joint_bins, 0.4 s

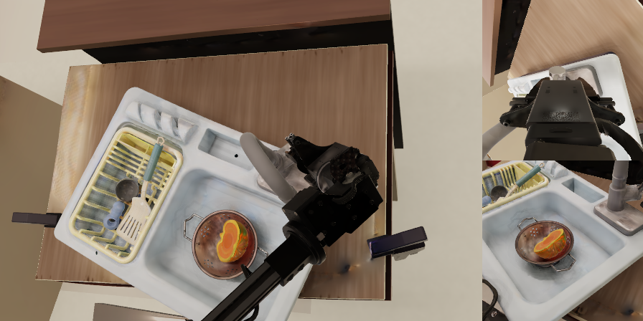R joints -42 7 14 43 75 -7, 298 -131 144, 40 49 -78, -63 -47 -62, 31. Camera 138 -258 779, 24 31 -92, 4 -95 -31

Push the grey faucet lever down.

116 131 140 146 126 101 117
